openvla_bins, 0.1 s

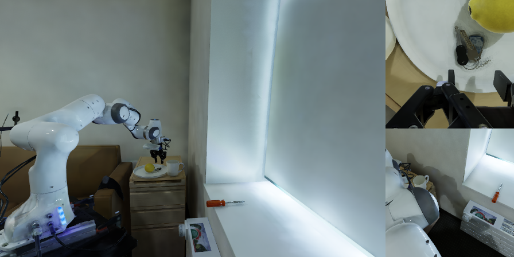R -263 263 1487, 5 96 29, -91 -8 41, 54. Camera 496, 0 -99 -14

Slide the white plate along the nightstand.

123 123 117 132 148 134 141
